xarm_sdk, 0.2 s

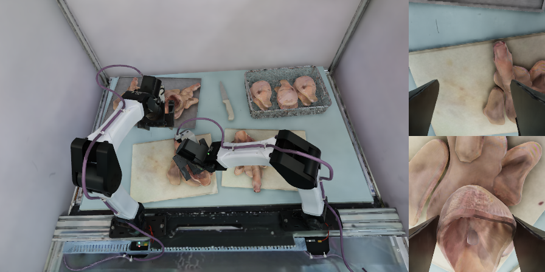R 216 98 46, 48 36 -80, 58 -82 -3, 83. L 351 226 136, 42 -2 -91, -5 -100 0, 83. Camera -200 16 931, 53 4 -85, -2 -100 -6
right.set_servo_cartesian([216.5, 97.6, 46.3, -178.1, -36.7, 34.1])
right.set_gripper_position(850)
left.set_servo_cartesian([351.2, 225.6, 135.8, -179.9, -24.9, -2.6])
left.set_gripper_position(850)

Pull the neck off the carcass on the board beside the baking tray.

right.set_servo_cartesian([212.9, 92.1, 30.7, -178.8, -38.6, 34.6])
left.set_servo_cartesian([351.0, 225.6, 135.7, -179.8, -24.8, -2.7])
